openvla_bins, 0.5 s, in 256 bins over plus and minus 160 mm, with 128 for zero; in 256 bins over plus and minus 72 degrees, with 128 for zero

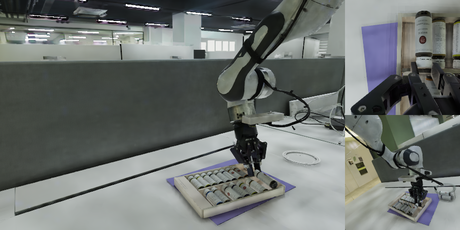R 267 182 736, 17 97 -15, -92 10 -37, 21. Camera 393, -2 -97 -23

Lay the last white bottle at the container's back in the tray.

128 128 128 128 128 128 111
